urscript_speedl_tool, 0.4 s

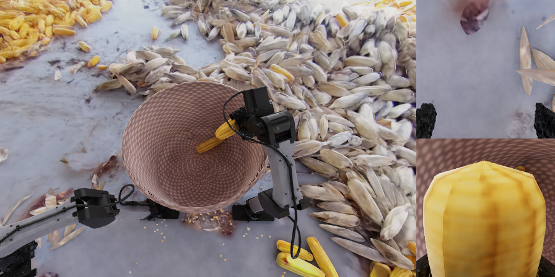R 99 547 389, -21 78 59, 48 61 -63, 56. L -611 712 -56, -25 96 -14, -48 1 88, 78. Camera 954, -2 86 51, 100 2 0

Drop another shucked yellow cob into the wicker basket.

speedl(in_tool([0.000, 0.001, 0.002, -0.01, 0.01, 0.00]), a=5) # right
rq_move(212) # right
speedl(in_tool([0.000, 0.000, 0.000, 0.00, 0.00, 0.00]), a=5) # left
rq_move(44) # left
